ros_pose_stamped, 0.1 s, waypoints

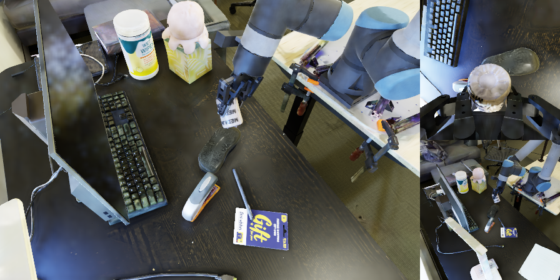R 460 -29 198, 41 4 -91, -90 -14 -41, 39. Camera 737 329 718, -29 -48 -82, -84 54 -2
pose: {position: {x: 0.4598, y: -0.0290, z: 0.1982}, orientation: {x: -0.741, y: 0.637, z: -0.148, w: 0.151}}
gripper: {position: 0.0392}

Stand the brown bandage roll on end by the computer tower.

pose: {position: {x: 0.4743, y: -0.0620, z: 0.1682}, orientation: {x: -0.768, y: 0.600, z: -0.200, w: 0.098}}
gripper: {position: 0.0000}
